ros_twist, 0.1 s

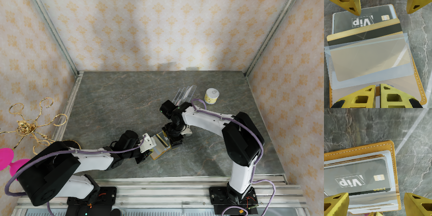R 239 -29 36, -12 22 -97, -91 -42 2, 54. L 204 57 17, 34 -67 -66, -90 -43 -2, 0. Camera -100 21 829, 56 -2 -83, 0 -100 2

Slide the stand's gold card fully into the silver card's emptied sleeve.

right_twist: {linear: {x: 0.042, y: 0.020, z: 0.009}, angular: {x: 0.12, y: 0.00, z: 0.20}}
right_gripper: {position: 0.054}
left_twist: {linear: {x: 0.000, y: 0.000, z: 0.000}, angular: {x: 0.02, y: -0.02, z: 0.00}}
left_gripper: {position: 0.000}
